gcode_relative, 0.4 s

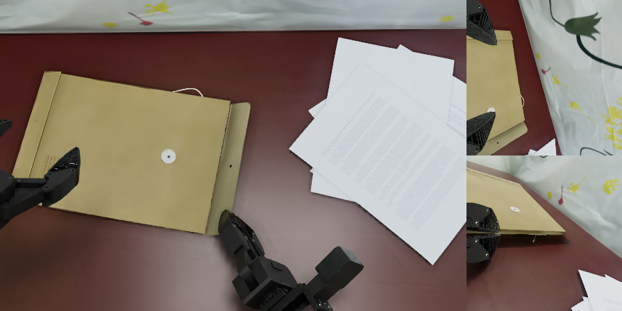R 331 97 27, 75 49 -43, -4 -63 -78, 1. L 371 335 226, 76 -22 -61, -27 -96 1, 92. Camera 155 68 890, 31 4 -95, 11 -99 0

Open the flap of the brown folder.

T1 G91 G1 X0.0 Y0.5 Z0.7 A0.4 B0.0 C-0.2 S0.0
